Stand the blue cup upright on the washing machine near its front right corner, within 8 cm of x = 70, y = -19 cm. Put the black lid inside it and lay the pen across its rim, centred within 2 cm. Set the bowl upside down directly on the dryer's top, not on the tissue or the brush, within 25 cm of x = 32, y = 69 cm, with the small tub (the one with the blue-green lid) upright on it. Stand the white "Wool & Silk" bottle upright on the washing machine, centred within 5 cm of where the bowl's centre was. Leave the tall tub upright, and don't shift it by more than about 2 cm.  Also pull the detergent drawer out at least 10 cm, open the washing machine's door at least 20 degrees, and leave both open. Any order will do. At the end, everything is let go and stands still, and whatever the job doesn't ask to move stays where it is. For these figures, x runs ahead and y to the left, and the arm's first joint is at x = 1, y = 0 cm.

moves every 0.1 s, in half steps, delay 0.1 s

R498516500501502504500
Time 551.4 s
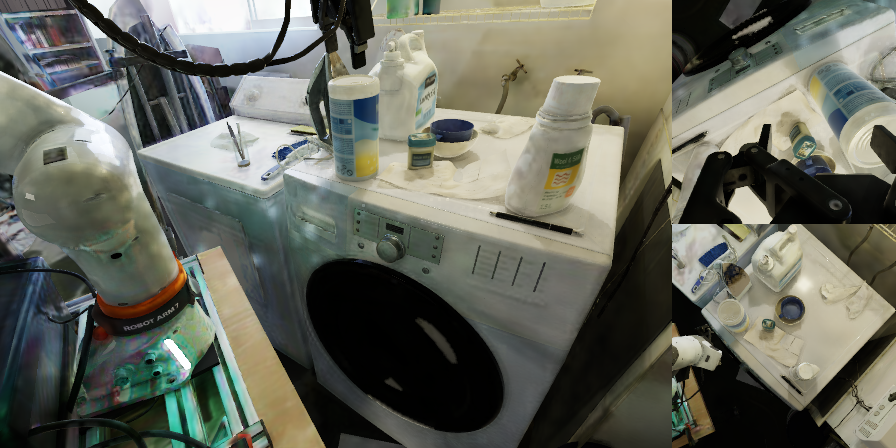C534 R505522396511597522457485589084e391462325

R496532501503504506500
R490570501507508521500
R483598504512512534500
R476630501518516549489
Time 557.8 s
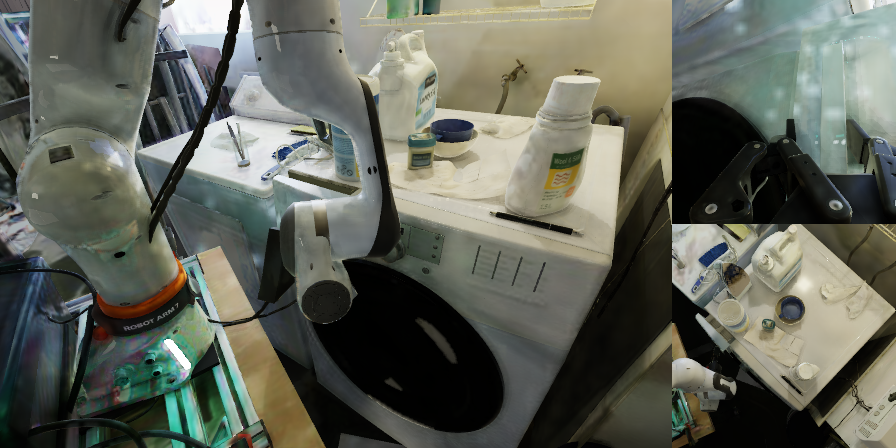C534 R477620402486541590526414543046e469475364

R434510415
R436510417
R436510419
R443510428
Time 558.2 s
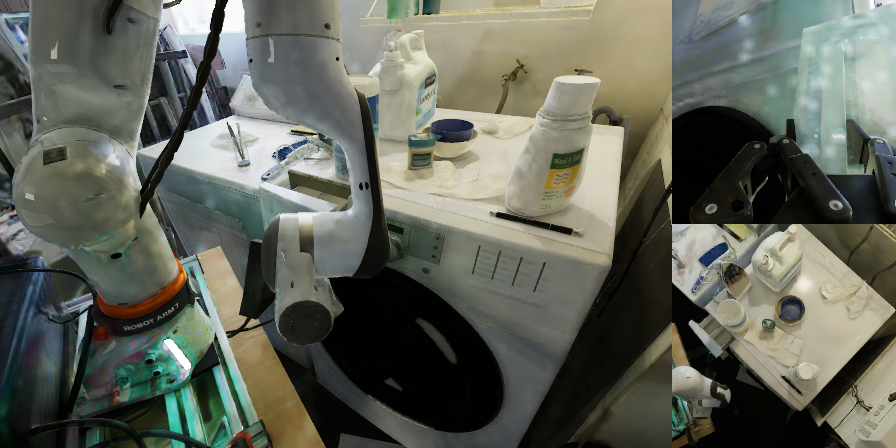C534 R470620393486542590526414544046e470475361

R450510435
R467510459
R481510477
R486510484
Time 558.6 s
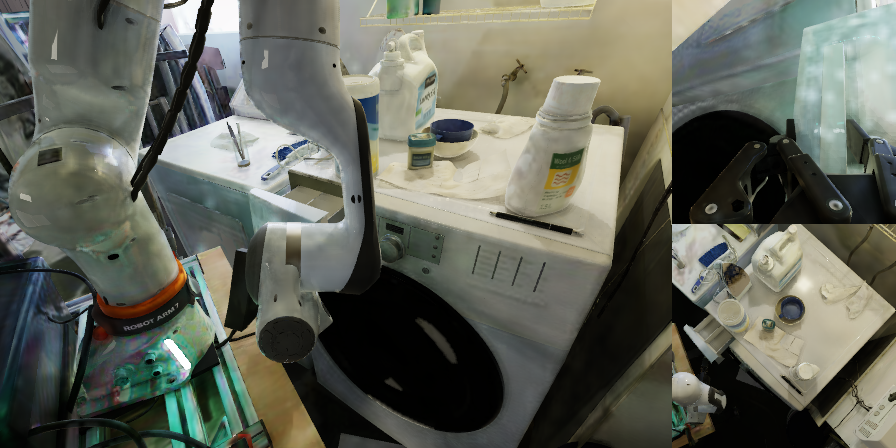C534 R467620389486542590526414544046e471475359

R486510486
R486510486
R486510486
R486510486
R486510486
R486510486
R486510486
R486510486
R486510486
R486510486
R486510486
R486510486
R487496488
R489482489
R493472477
R494460465
R502448442
R508438426
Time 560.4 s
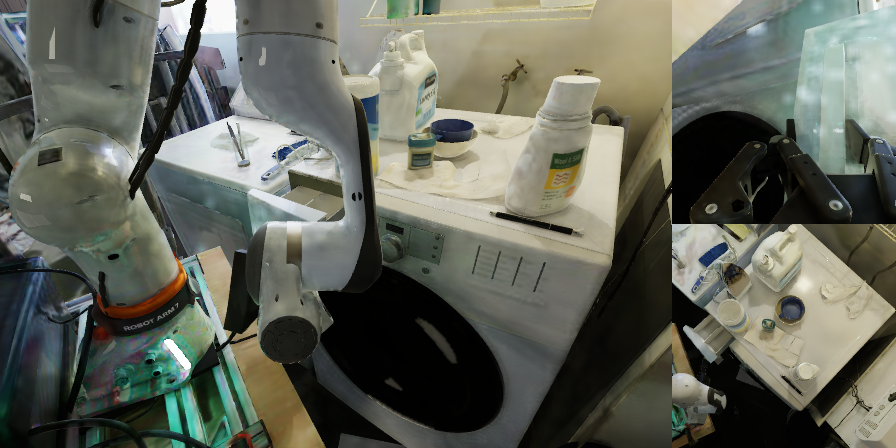C534 R466619385483544588525415547045e470474357

R524446424504506503500
R539456430507510505500
R571484437509512509500
R595506440513510512500
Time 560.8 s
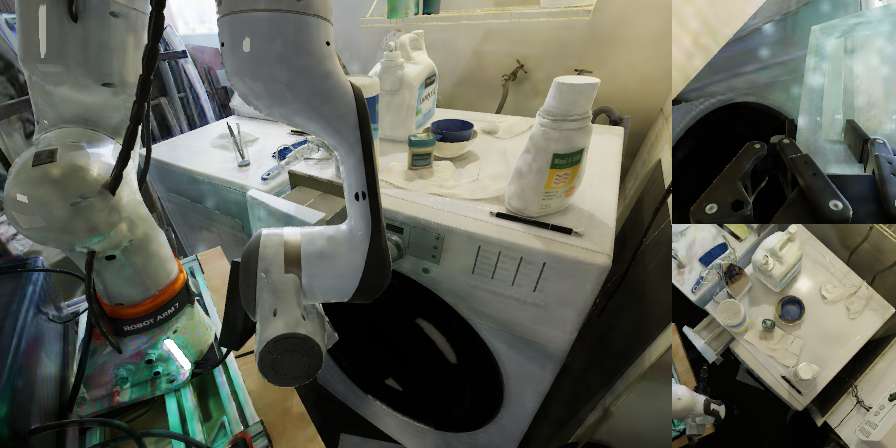C534 R471617373486547587527417549045e470473352

R617532441514510514507
R627552440516508518507
R632564445516508520515
R640570450516512520509
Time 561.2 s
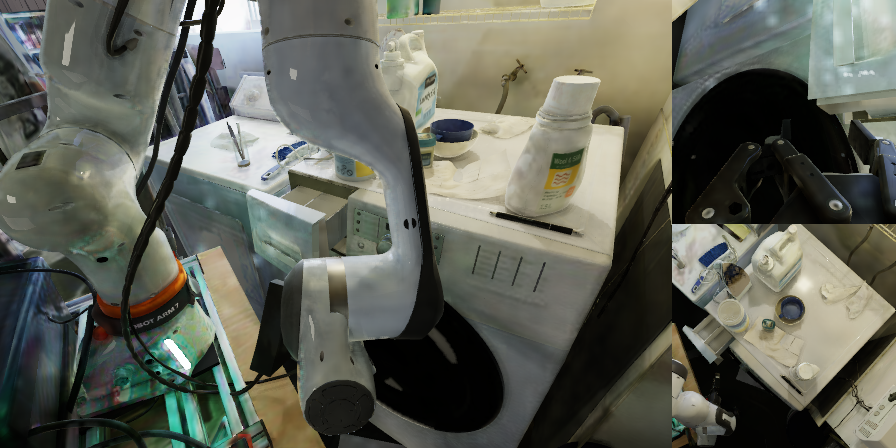C534 R489624363488546588533418547054e481484349

R649568457517518522518
R655564458517524524511
R661556454518534531521
R664548449519542537513
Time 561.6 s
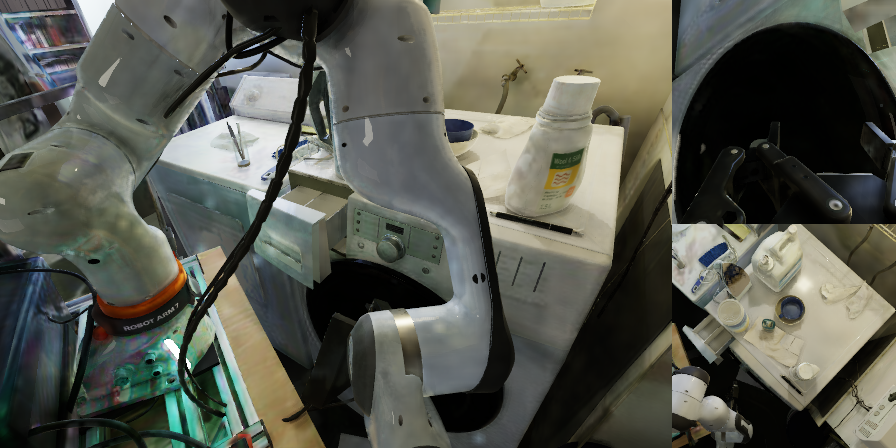C534 R510638357492544590546422542073e493501344

R665540441523548543512
R664534431524552548500
R657532428528552548500
R651530425530550548500
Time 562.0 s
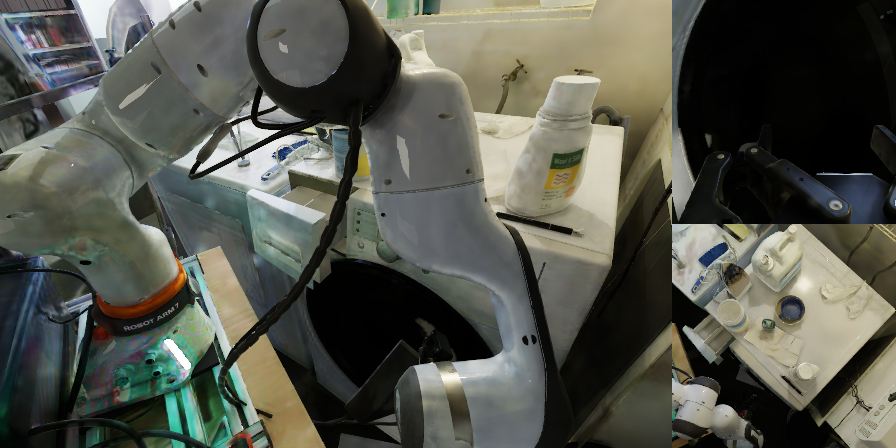C534 R533649348506540592571433524085e499517336

R633524439529542540500
R617516451528534534500
R596502474523522523500
R580488492520516517500
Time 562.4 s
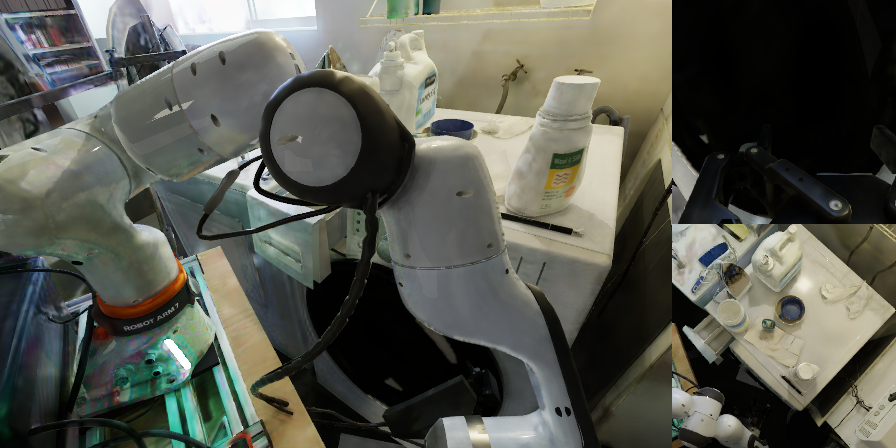C534 R549658341518535592585447504085e500529327

R557474497517510510500
R539466495513506506500
R526460489512504502500
R520458484512504502500
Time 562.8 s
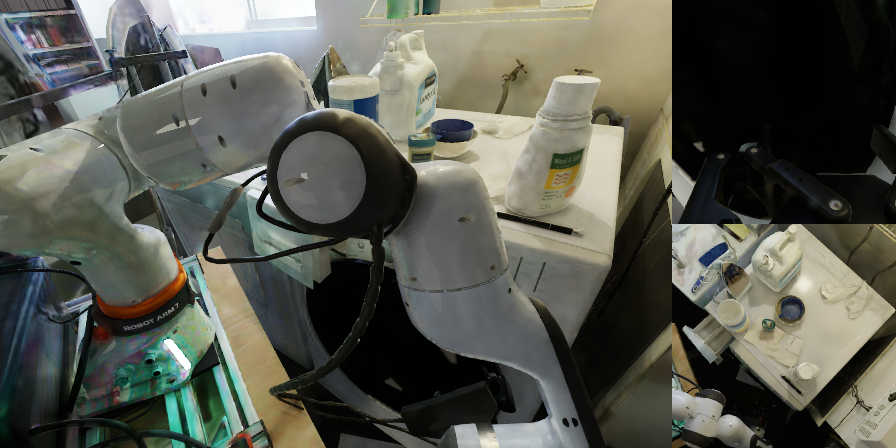C534 R554660343519533592587450500085e500534326

R518456484510504499500
R516456484510504499500
R514460486510504499500
R507468491508502501500
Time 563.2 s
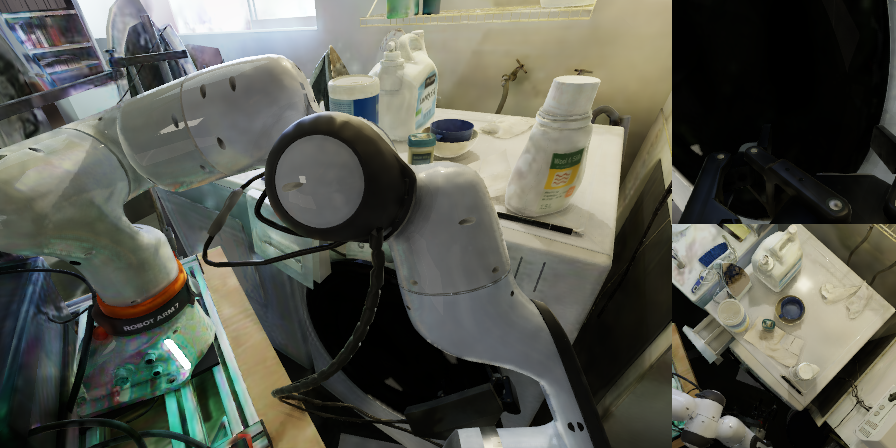C534 R556657341520530593587450497085e500535325

R503478496
R499488504
R495494507
R493500507
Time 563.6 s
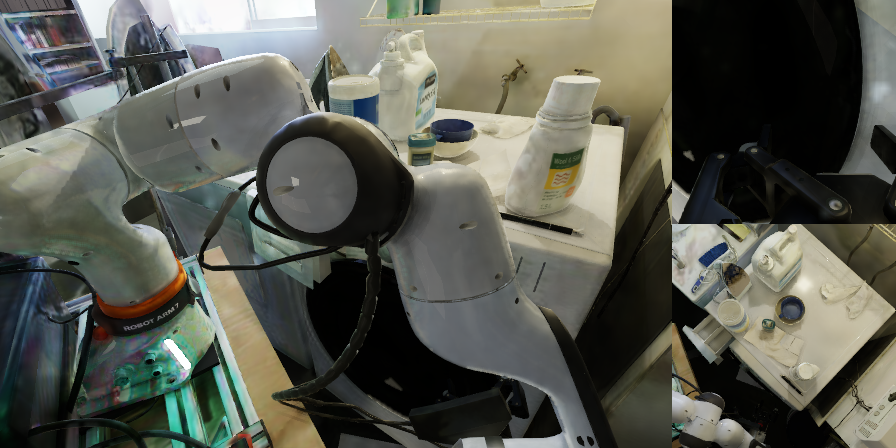C534 R557654340522528594587450495085e499534323

R491502505
R492504501
R494502499
R496502499
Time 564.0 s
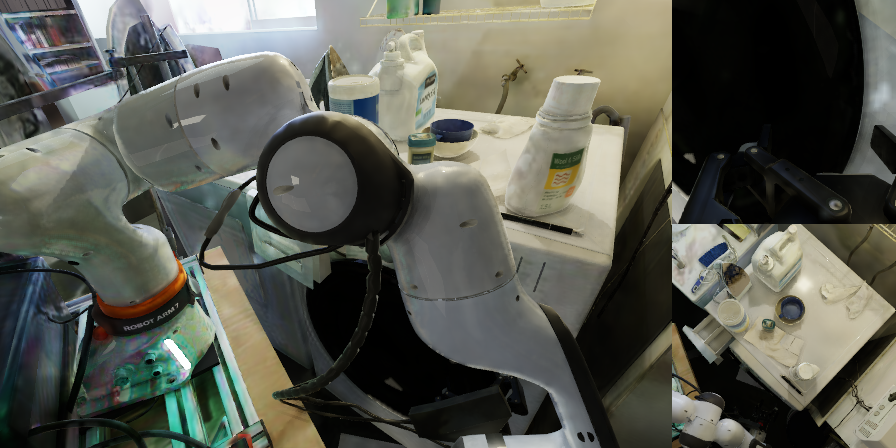C534 R556654341520528594587451496085e499534323

hold
hold
hold
R507504511
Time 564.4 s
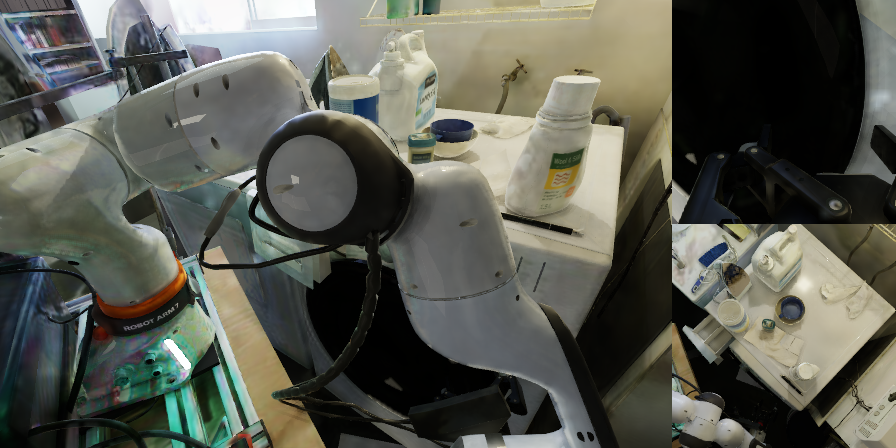C534 R556654341520528594587451496085e499534323

R514504520
R522506533
R531508542
R531508538
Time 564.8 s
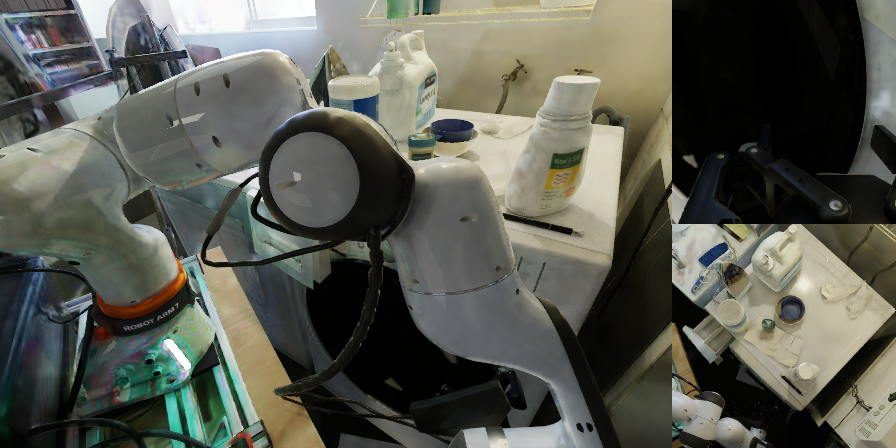C534 R557654344519528594587451497085e500533325

R532508532
R521514521
R510520515498506498500
R502524512500506498500
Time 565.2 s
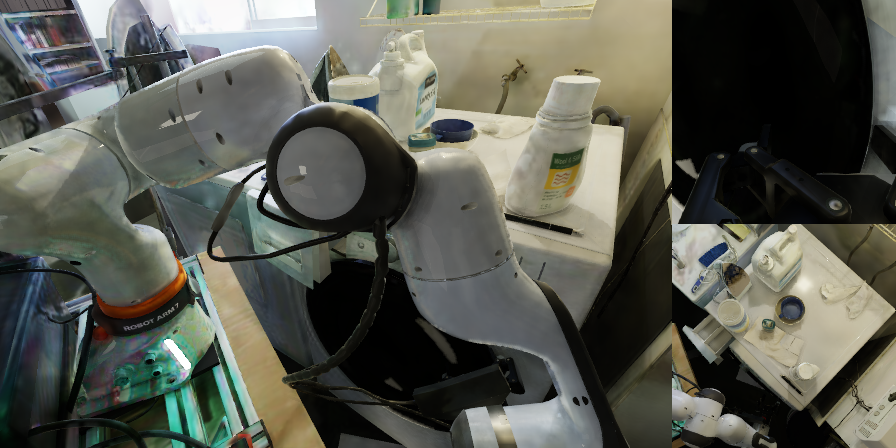C534 R558655349517529594588452499085e500533327

R496526512500508498500
R499524510501506496500
R497524508499506496500
R497524508
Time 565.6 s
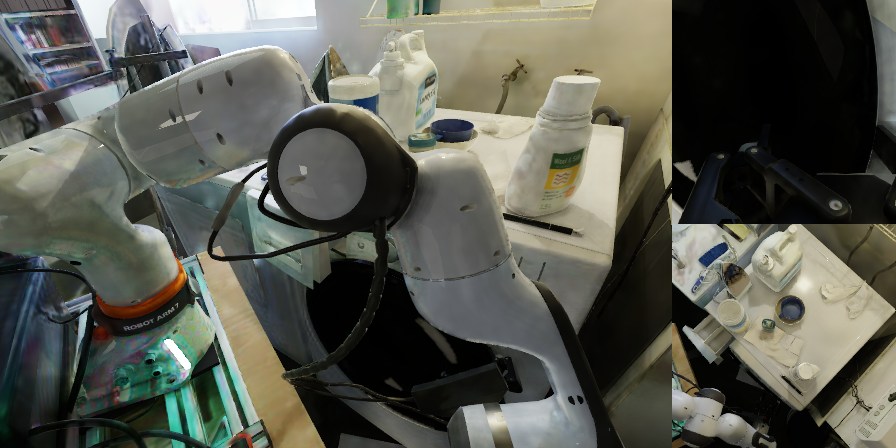C534 R558655350518528594588452497085e500533327

R497524508
R497524506
R497524506
R495522505
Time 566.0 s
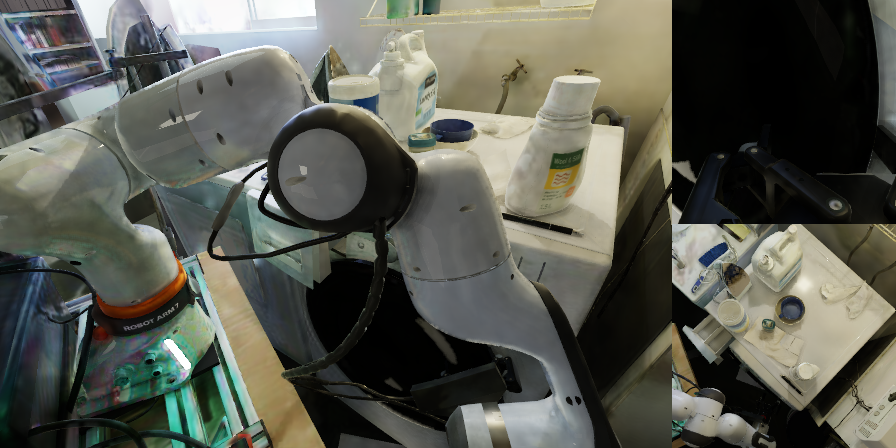C534 R559655350520528594587451496085e500533327

R494518503
R494516503
R492516503
R492516503
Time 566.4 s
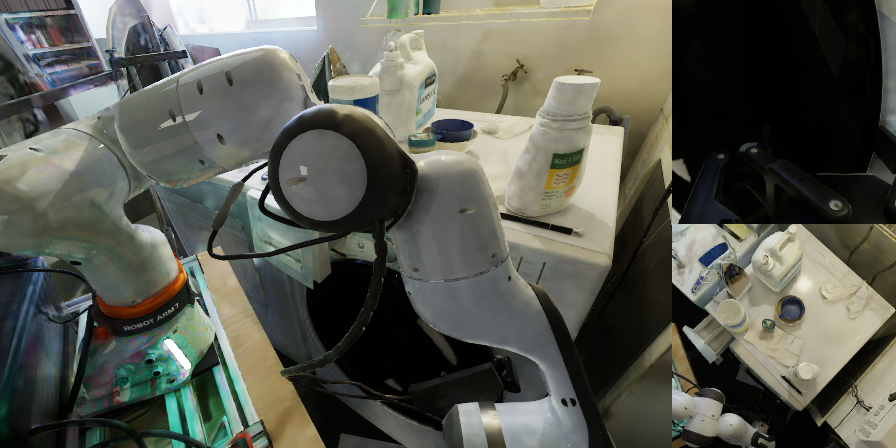C534 R559656350522528593586450495085e500533327

R492514503
R492514503
R492514503
R492514503
R492514503
R492514503
R492514503
R487514494
R479514487
R471514476
R464514467
R453512458497494504500
R448510451497490506500
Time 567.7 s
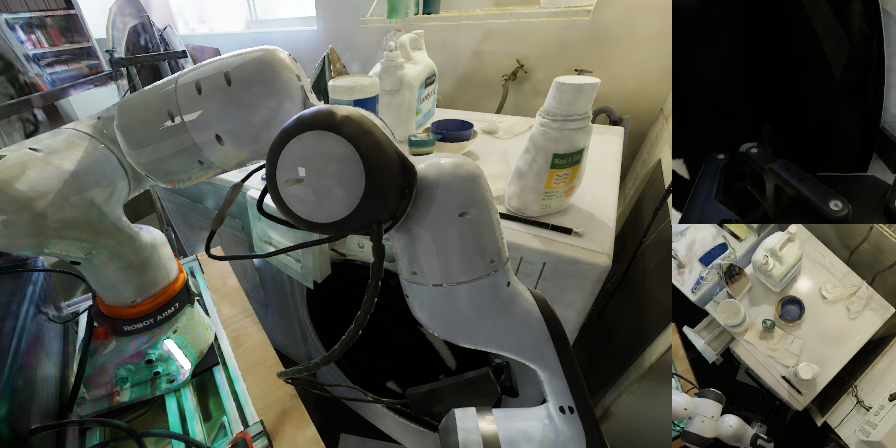C534 R557657347523529593586449494085e500533326

R439506444497486508500
R431502439497482508500
R424496432495476509500
R421492427495474509500
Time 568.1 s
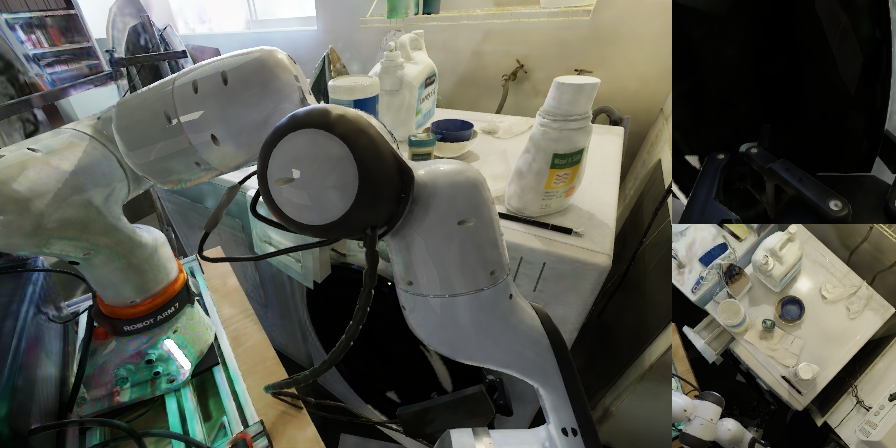C534 R549659339518534592588452501085e499532323

R417488427492472511500
R419486427492472511500
R421480427494472511500
R423476425494472511500
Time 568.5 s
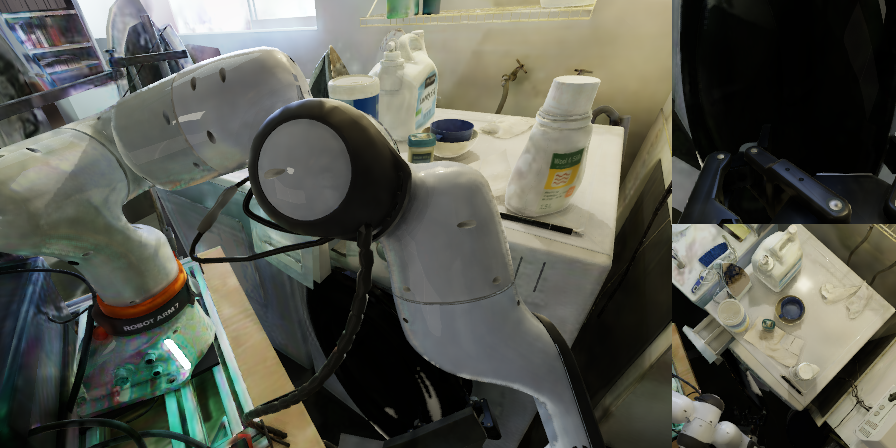C534 R537660328504541591589458515085e499532321

R427474428495472509500
R428474430495474509500
R430474434497476510500
R432472437497478510500
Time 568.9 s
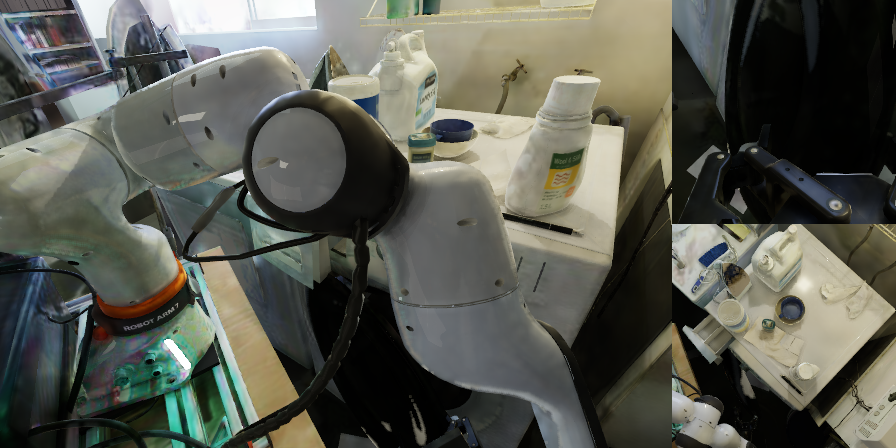C534 R525660319491546588589463528085e499531320

R442472448499482508500
R455474458499486506500
R475474473501492504500
R488474482503494504500
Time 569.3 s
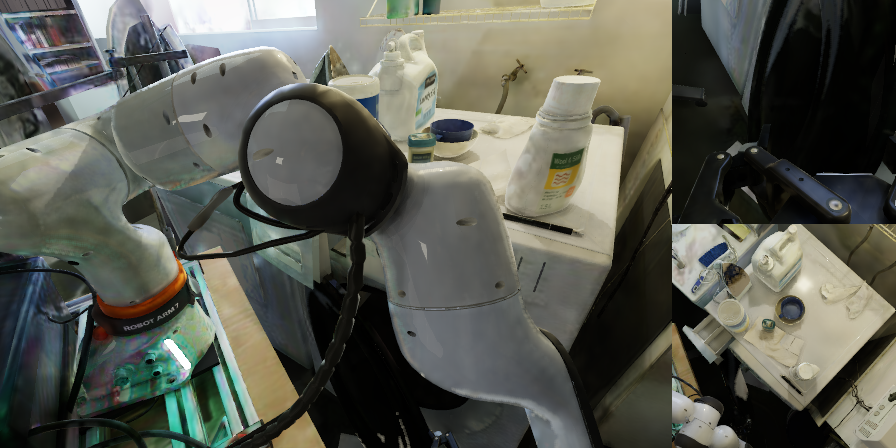C534 R517660313484549586587467535085e498531320

R498474488503496504500
R499474490504496503500
R501474490504496503500
R501474490504496503500
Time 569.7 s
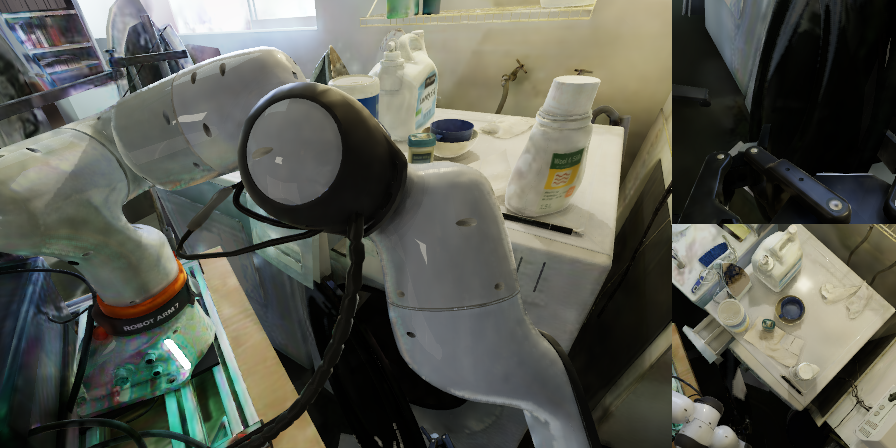C534 R516660313483549586587467536085e498531320

R505476491
R507482493
R506488497
R504494499
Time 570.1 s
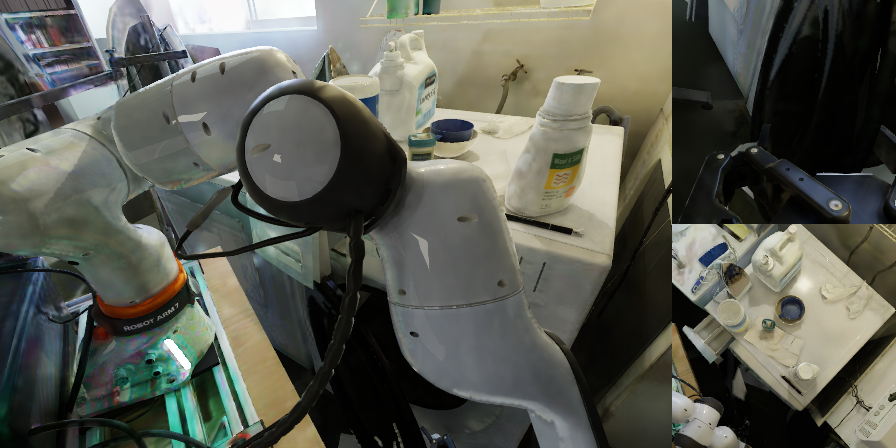C534 R516657311482547586587467537085e498530319

hold
hold
hold
R508492489
R513482476
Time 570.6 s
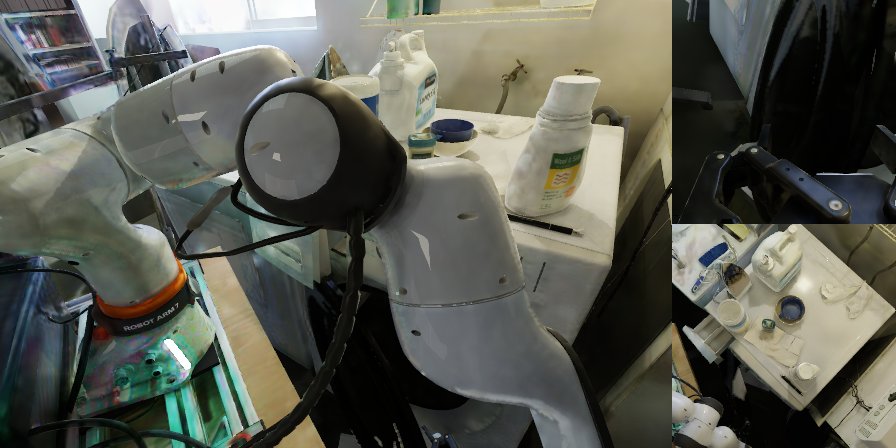C534 R517656311481547586587467537085e498530319

R521472462
R526464453
R531454466501502496500
R533444480499500492500
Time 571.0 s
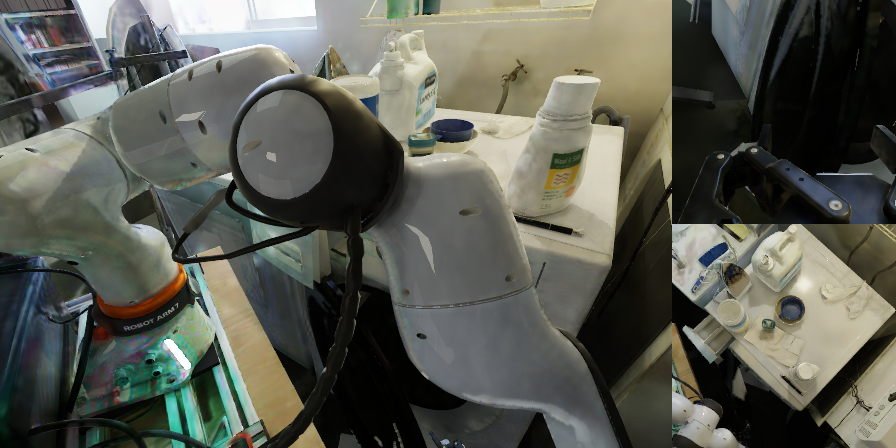C534 R519652306481548586587467538085e498528318

R541422513497496490500
R547400540498494486500
R551380569498494484500
R551366587496494481500
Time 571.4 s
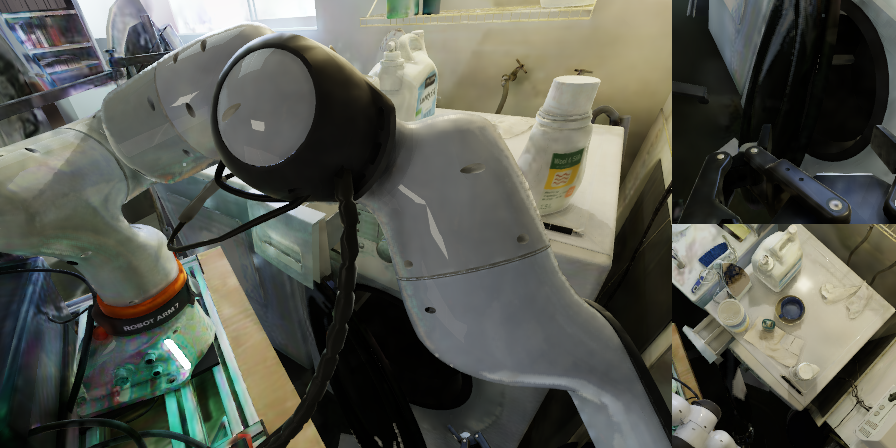C534 R527640308482549585583462540085e496519320

R548360597495492477500
R546360599493492475500
R544362594490490470500
R543366590488488466500
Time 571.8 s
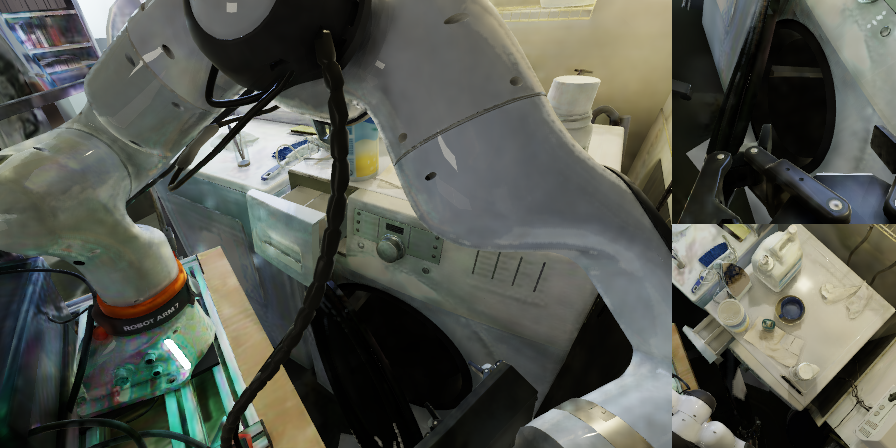C534 R537619321482552584576453545085e492502330

R543368588485486462500
R545368585483484457500
R546368583478480453500
R546368581476478449500
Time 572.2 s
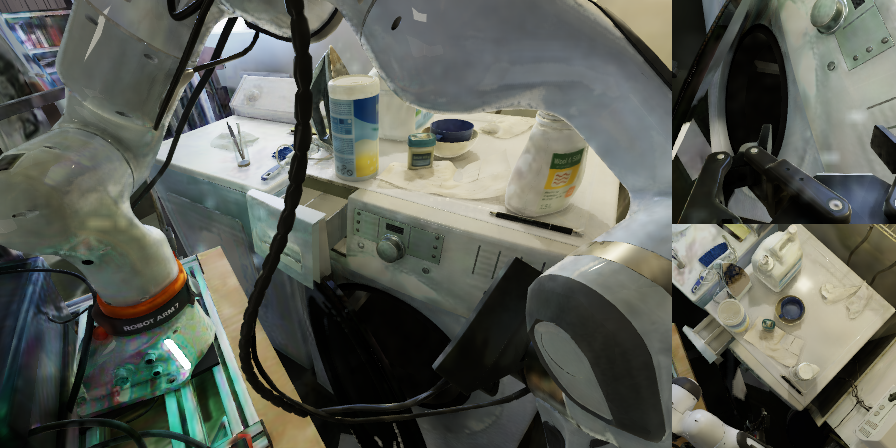C534 R546598334484560578562445555085e482484339

R548368577473476444500
R549368575471474442500
R549368573468474439500
R549368571464472439500
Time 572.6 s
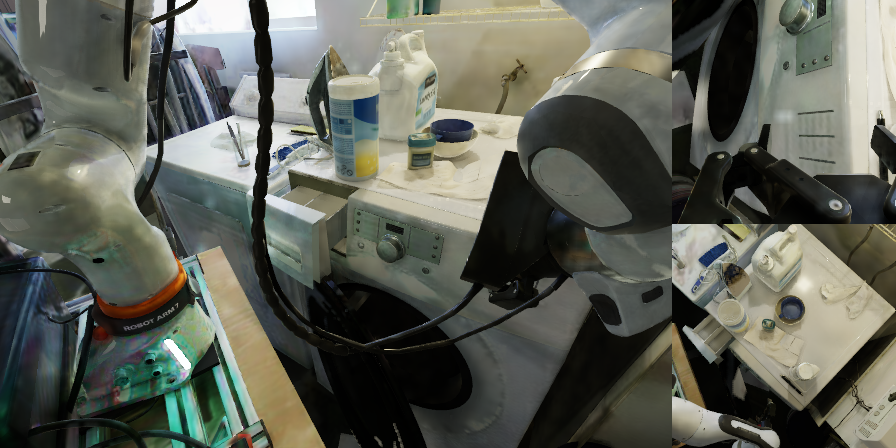C534 R556577345492574566538441571085e466470344

R549366571462472439500
R549366573459472440500
R553368575459476440500
R554368580457478442500
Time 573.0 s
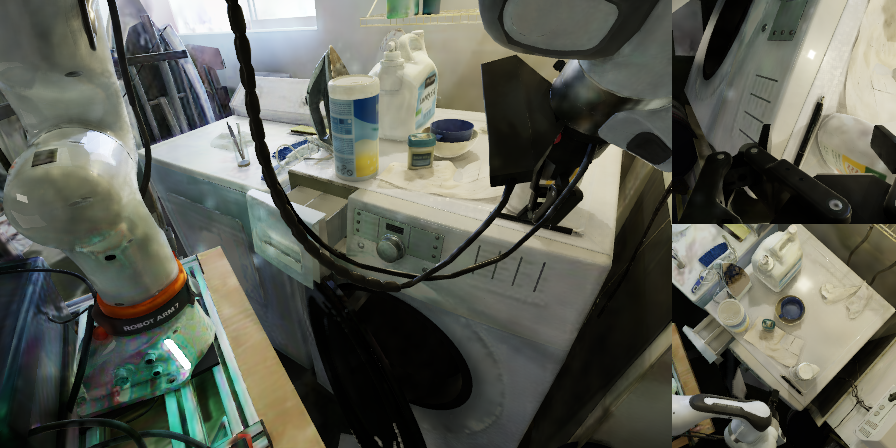C534 R565556355507587548509451587085e449461345

R556372582457478444500
R558374584457480444500
R560384584458482448500
R560392582460484452500
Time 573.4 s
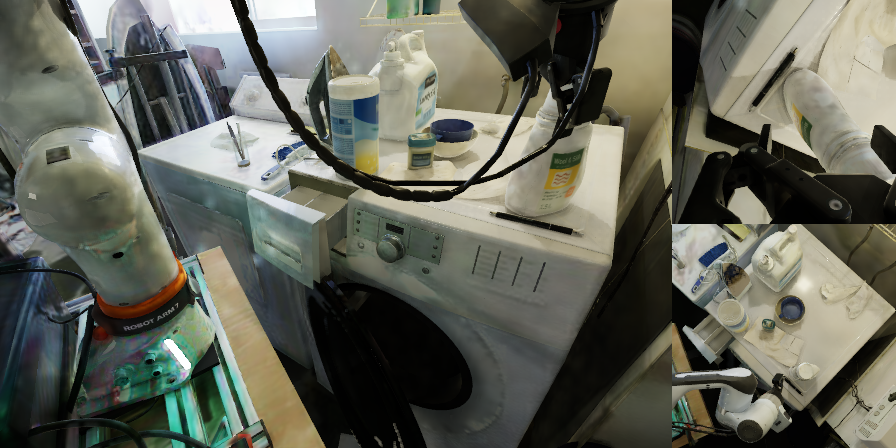C534 R574536366528592528488474596085e438457343

R557414574465488459500
R558432568470490466500
R552464553477492473500
R549486543481494477500
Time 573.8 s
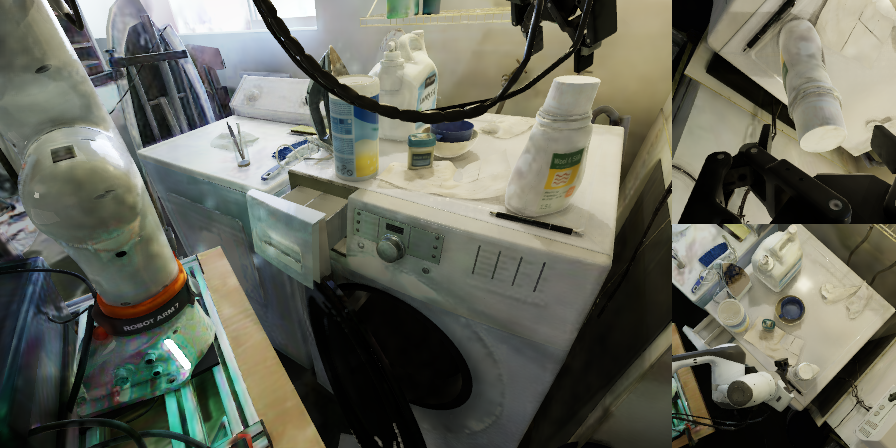C534 R580523376543589515480494598085e435456344

R541502529488496486500
R532510520493498491500
R524508515497498494500
R520506515
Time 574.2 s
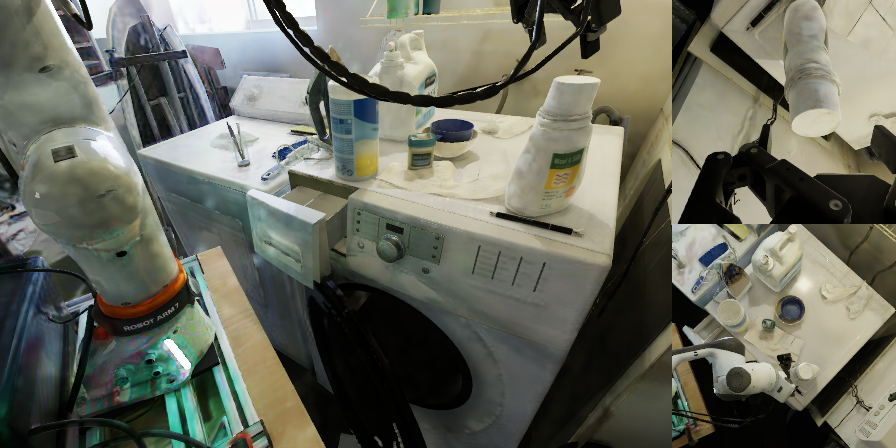C534 R583523378547588511478499598085e436457345

R518504514
R516506514
R514506514
R511506511
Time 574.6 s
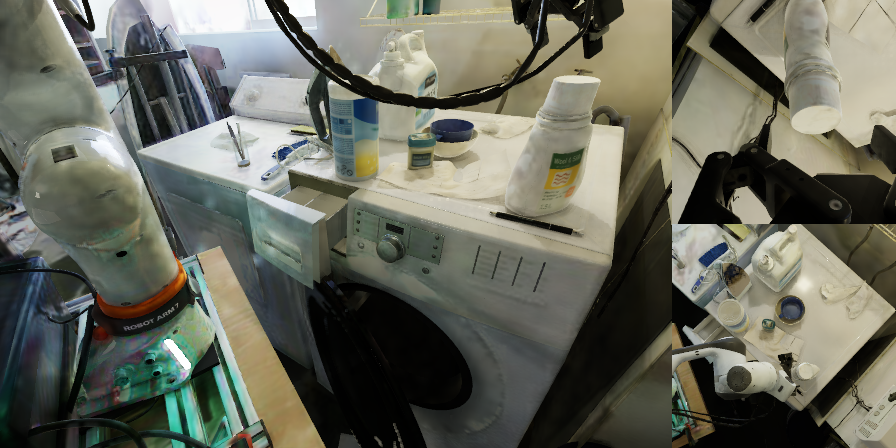C534 R584523379549587511478500598085e437457346

R507502507
hold
hold
R498498498
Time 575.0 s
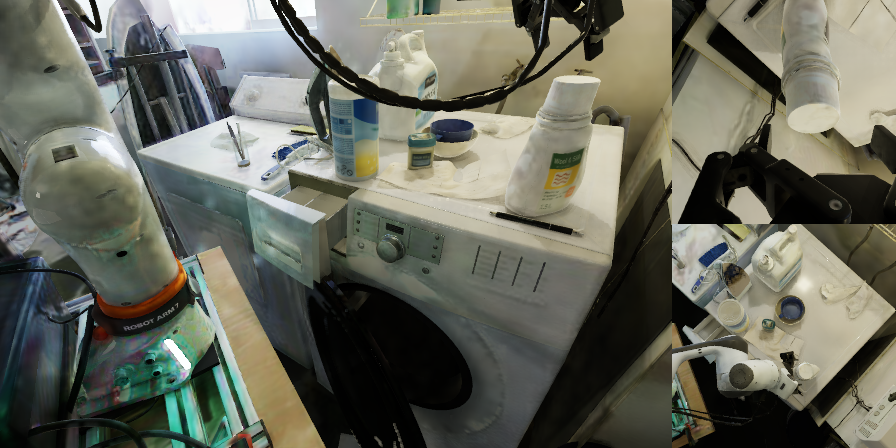C534 R586523380549586511478501597085e438457347

R496498497
R496500497
R496500497
R496500497
R496500497
R496500497
R496500497
R506514501
R518530504
R529546508
R539560511
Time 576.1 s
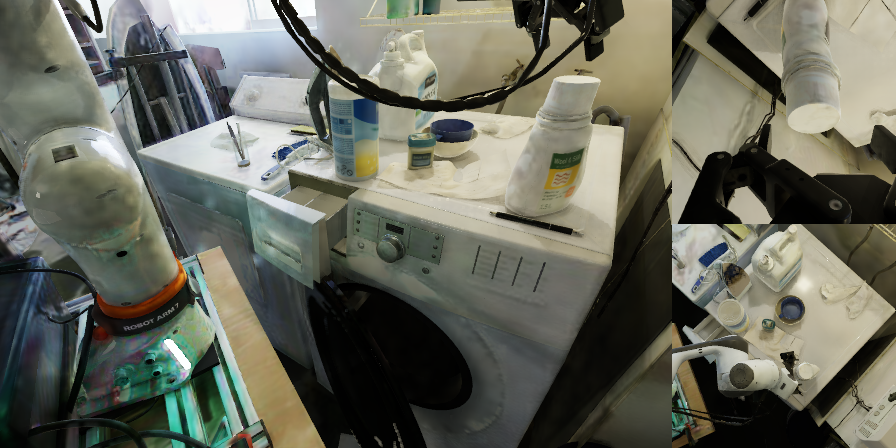C534 R586525380549587510478501598085e440458348

R543562512
R543558510
R539548507
R538538505
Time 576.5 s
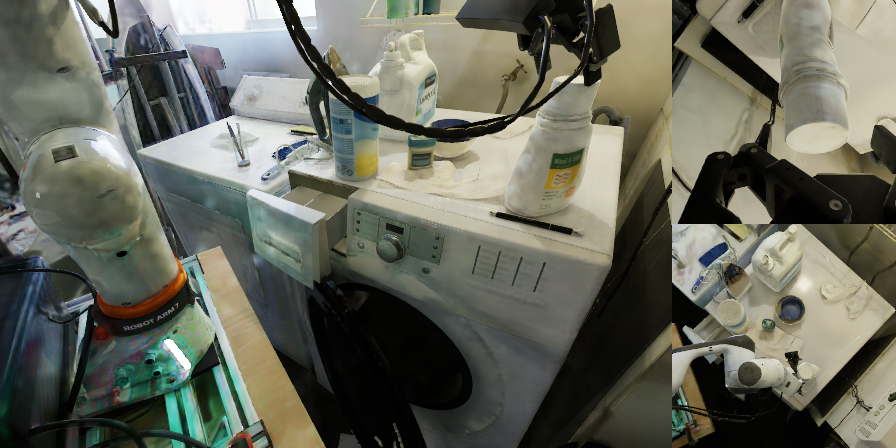C534 R590534381548587510479501598085e444459351

R532528504
R529522506
R524514505
R520508505
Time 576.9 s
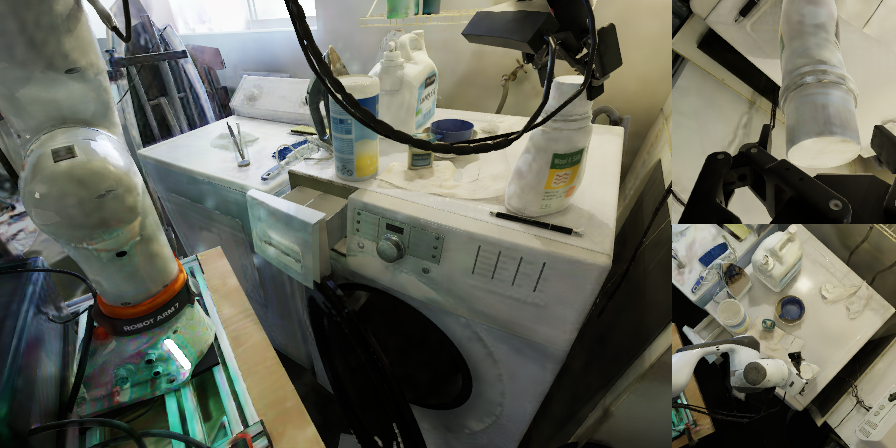C534 R593538382548587510480501598085e447460353

R516504504
R514502504
R510502501
R508502501
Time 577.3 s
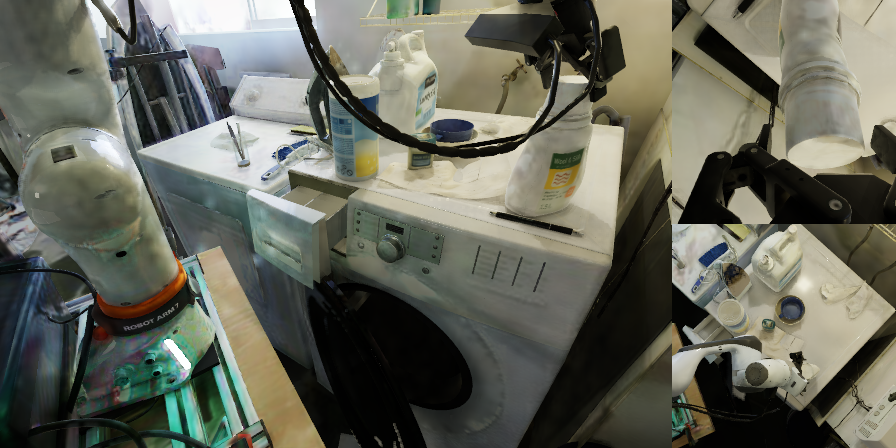C534 R594538382549587511478500598085e449461353

R504502503
hold
hold
hold
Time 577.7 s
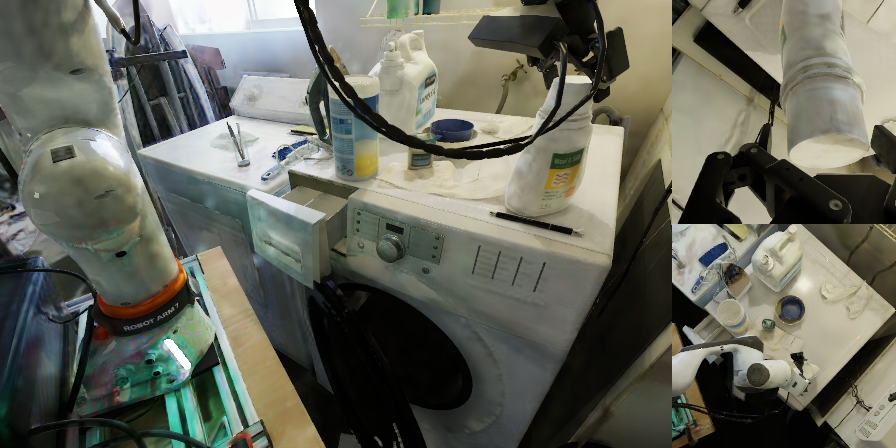C534 R595538382549587511477501597085e449461354

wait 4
R498500500500500500460
R498500500500500500460
R498500500500500500460
R498500500500500500460
